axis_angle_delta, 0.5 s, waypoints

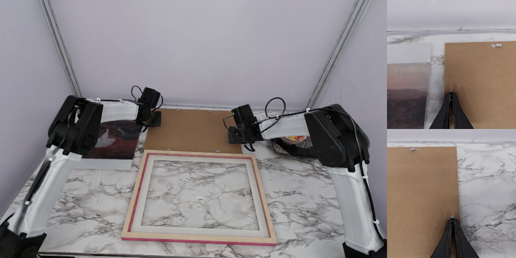R 524 -181 17, 70 1 -72, 1 -100 0, 7. L 602 197 17, 69 0 -73, 0 -100 0, 7. Camera -167 24 640, 76 -2 -65, 1 -100 4

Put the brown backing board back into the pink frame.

right position: 0.1 0.0 4.2; rotation: -0.64 0.40 -0.65 0.6; gripper: 0.0
left position: 0.2 0.1 4.1; rotation: 0.55 -0.60 0.58 0.6; gripper: 0.0
